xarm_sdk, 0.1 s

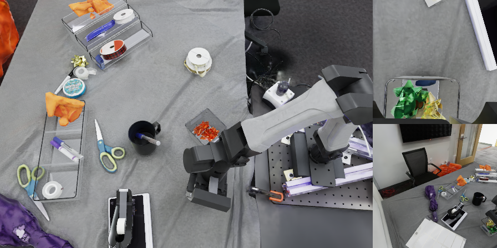R 357 102 70, 25 27 -93, 96 -16 21, 52. Camera 393 339 886, 3 -45 -89, -100 -7 1
arm.set_servo_cartesian([356.6, 101.6, 69.6, 167.0, -17.6, 84.5])
arm.set_gripper_position(600)

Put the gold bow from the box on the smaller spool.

arm.set_servo_cartesian([356.0, 100.9, 67.7, 167.5, -17.7, 84.3])
arm.set_gripper_position(541)
